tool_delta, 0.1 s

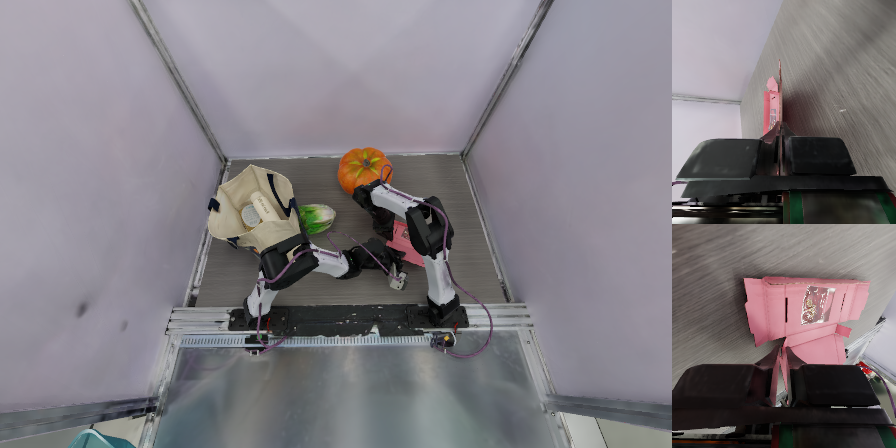R 186 912 468, 49 87 2, 84 -46 -28, 10. L 218 885 374, 93 36 12, -24 81 -54, 2. Camera 951, -2 87 50, 100 3 0

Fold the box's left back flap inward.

R504512491514501504493 L499502500499500499498
